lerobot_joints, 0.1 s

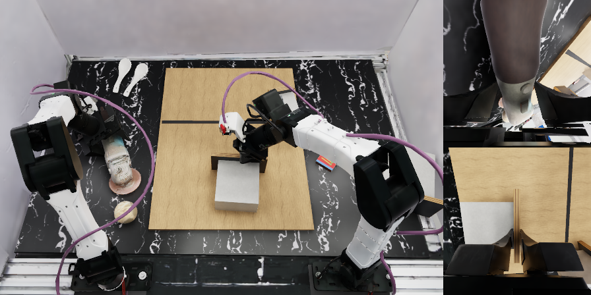R joints 35 101 70 -32 -32 -44, 304 -29 92, 5 66 -75, 100 -7 1, 13. L joints 18 116 82 -48 23 -10, 378 352 33, 26 -34 -91, 40 -82 41, 86. Camera -185 28 953, 51 0 -86, 0 -100 0
{"right_j1.pos": 34.6, "right_j2.pos": 100.8, "right_j3.pos": 70.5, "right_j4.pos": -31.8, "right_j5.pos": -32.1, "right_j6.pos": -44.2, "right_grip.pos": 14, "left_j1.pos": 18.1, "left_j2.pos": 116.0, "left_j3.pos": 82.1, "left_j4.pos": -47.5, "left_j5.pos": 23.3, "left_j6.pos": -10.1, "left_grip.pos": 95}

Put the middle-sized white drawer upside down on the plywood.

{"right_j1.pos": 34.6, "right_j2.pos": 101.0, "right_j3.pos": 70.8, "right_j4.pos": -32.9, "right_j5.pos": -31.6, "right_j6.pos": -44.6, "right_grip.pos": 0, "left_j1.pos": 18.1, "left_j2.pos": 116.1, "left_j3.pos": 82.2, "left_j4.pos": -47.8, "left_j5.pos": 23.4, "left_j6.pos": -9.8, "left_grip.pos": 95}
